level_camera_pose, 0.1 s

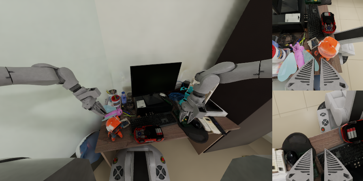R 352 497 350, 0 100 0, -98 0 19, 39. L -243 453 382, 43 90 1, 6 -2 -100, 19. Base. Camera 645, 0 55 84, 100 1 0
R588624337500600500402500519039 L439613345543590501506498400019 B500500500

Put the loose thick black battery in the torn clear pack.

R588624337500600500402500519040 L435615344549587500501499400022
